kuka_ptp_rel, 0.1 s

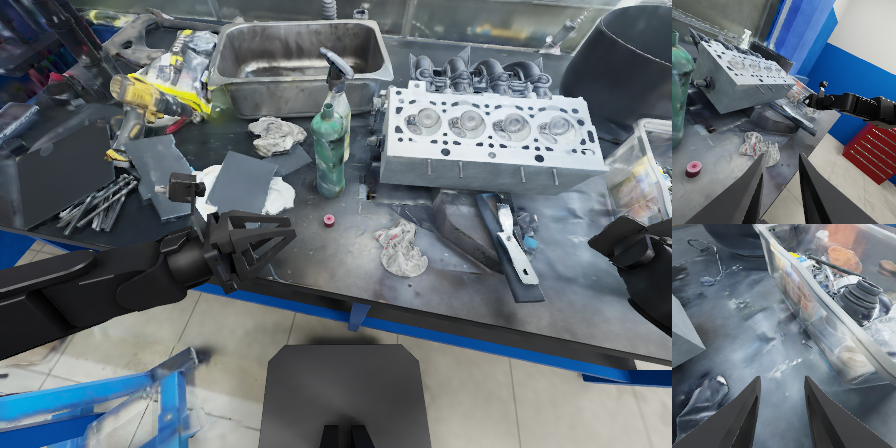R joints 13 58 14 -120 -77 -74 4, 430 -498 106, 62 -57 -54, -69 -73 -2, 38. L joints 24 -64 -66 126 72 -10 7, 383 96 216, 39 -92 -6, -81 -37 45, 29. Torso joints 13. Base. Camera 219 24 515, 50 0 -87, 0 -100 -1

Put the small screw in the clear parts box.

R: PTP_REL {A1 0.00, A2 0.12, A3 0.13, A4 -0.03, A5 0.00, A6 -0.30, A7 -0.21}
R: GRIP(37.8)
L: GRIP(29.8)
